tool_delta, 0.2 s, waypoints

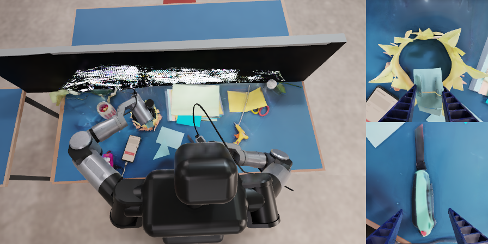R 113 1134 163, -17 96 22, 82 1 58, 71. L -226 1095 375, -12 95 28, 92 0 40, 39. Camera 1209, -1 96 29, 100 1 0

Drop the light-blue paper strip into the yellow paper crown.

R496499506499500499499 L496501509500500500461
